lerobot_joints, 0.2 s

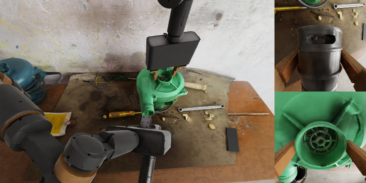R joints 46 98 145 60 126 -70 -136, 593 -98 184, 0 0 -100, 21 -98 0, 62. L joints -28 100 1 -115 -59 81 -118, 396 -46 120, 32 -40 -86, -23 -91 34, 50. Base. Head 0 55. Camera 273 1 541, 57 0 -82, 0 -100 0
{"right_j1.pos": 46.3, "right_j2.pos": 97.9, "right_j3.pos": 145.5, "right_j4.pos": 60.5, "right_j5.pos": 125.7, "right_j6.pos": -69.7, "right_j7.pos": -136.1, "right_grip.pos": 86, "left_j1.pos": -28.3, "left_j2.pos": 100.2, "left_j3.pos": 0.8, "left_j4.pos": -115.4, "left_j5.pos": -59.5, "left_j6.pos": 81.4, "left_j7.pos": -118.4, "left_grip.pos": 70, "forward.pos": 0.0, "left.pos": 0.0, "turn_left.pos": 0.0, "pan.pos": 0.0, "tilt.pos": 54.9}

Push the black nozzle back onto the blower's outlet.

{"right_j1.pos": 46.3, "right_j2.pos": 97.9, "right_j3.pos": 145.5, "right_j4.pos": 60.5, "right_j5.pos": 125.7, "right_j6.pos": -69.7, "right_j7.pos": -136.1, "right_grip.pos": 29, "left_j1.pos": -28.3, "left_j2.pos": 100.9, "left_j3.pos": -1.0, "left_j4.pos": -115.0, "left_j5.pos": -59.8, "left_j6.pos": 84.7, "left_j7.pos": -125.8, "left_grip.pos": 13, "forward.pos": 0.0, "left.pos": 0.0, "turn_left.pos": 0.0, "pan.pos": 0.0, "tilt.pos": 54.9}
